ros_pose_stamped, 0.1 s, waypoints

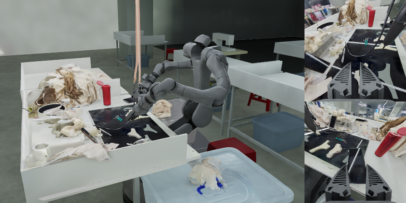R 362 -411 62, 74 23 -63, 41 -90 16, 74. L 556 103 111, 34 -61 -72, -93 -36 -13, 32. Camera 958 1626 803, -32 -88 -34, -94 34 0
right_pose: {position: {x: 0.3617, y: -0.4114, z: 0.0625}, orientation: {x: -0.874, y: -0.225, z: -0.430, w: 0.022}}
right_gripper: {position: 0.0744}
left_pose: {position: {x: 0.5565, y: 0.1032, z: 0.1108}, orientation: {x: 0.750, y: -0.545, z: 0.340, w: 0.160}}
left_gripper: {position: 0.0316}

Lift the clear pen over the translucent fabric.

right_pose: {position: {x: 0.3697, y: -0.4305, z: 0.0643}, orientation: {x: -0.885, y: -0.186, z: -0.427, w: 0.016}}
right_gripper: {position: 0.0336}
left_pose: {position: {x: 0.5774, y: 0.0967, z: 0.1107}, orientation: {x: 0.761, y: -0.531, z: 0.334, w: 0.167}}
left_gripper: {position: 0.0306}
